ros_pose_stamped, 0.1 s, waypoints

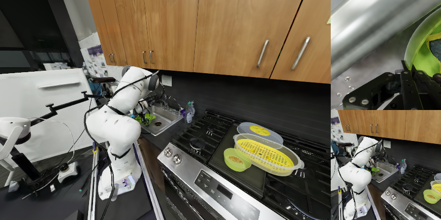R 266 562 71, 12 3 -99, 33 94 7, 4. Camera 40 -426 753, 40 79 -47, 88 -47 -4
pose: {position: {x: 0.2656, y: 0.5624, z: 0.0714}, orientation: {x: 0.171, y: 0.983, z: 0.027, w: 0.058}}
gripper: {position: 0.0040}

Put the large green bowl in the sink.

pose: {position: {x: 0.2654, y: 0.5621, z: 0.0735}, orientation: {x: 0.168, y: 0.984, z: 0.026, w: 0.059}}
gripper: {position: 0.0000}
